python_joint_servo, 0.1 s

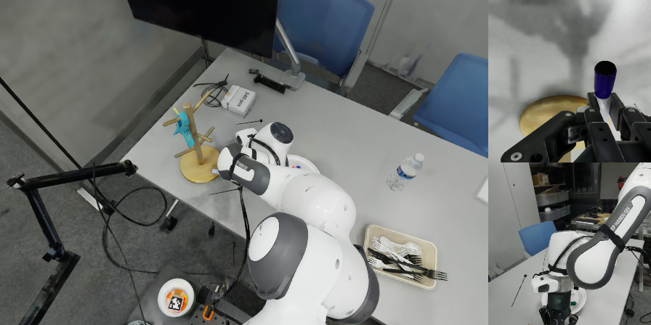R joints -29 46 48 -116 -15 148 -80, 552 262 77, -9 39 -92, -98 -22 1, 18. Camera 120 -36 1068, 43 26 -87, 51 -86 0
arm.servo_j([-0.499, 0.798, 0.837, -2.021, -0.262, 2.579, -1.395])
arm.gripper.move(0.018)

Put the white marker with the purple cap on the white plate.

arm.servo_j([-0.522, 0.685, 0.791, -2.110, -0.208, 2.671, -1.218])
arm.gripper.move(0.000)
